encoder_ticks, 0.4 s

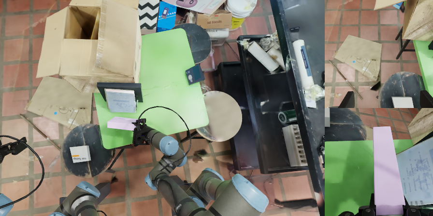R joints -48 -93 -146 11 97 -42, 422 -60 171, 42 55 -72, 90 -19 38, 31. L joints -45 -55 -110 -85 73 40, 376 378 461, 47 1 -88, 3 -100 0, 87. Camera 286 -150 1270, 20 -7 -98, -10 -99 5
1504,994,388,2170,3152,1575,31,1538,1422,801,1084,2876,2502,87

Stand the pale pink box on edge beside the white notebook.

1440,838,399,2388,3279,1514,1,1538,1422,801,1084,2876,2502,87
